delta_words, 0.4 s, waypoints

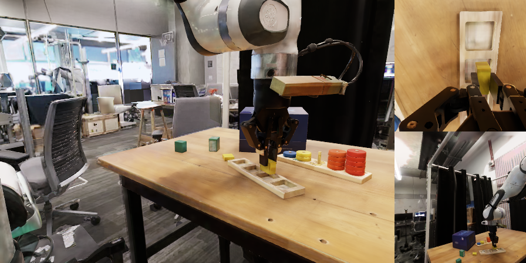R 148 172 507, -1 100 0, -93 -1 -38, 16. Camera 224, -1 21 98, 100 3 0

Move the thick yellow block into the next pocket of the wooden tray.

R left 2 down 7 away 1 tipright 1 close 16
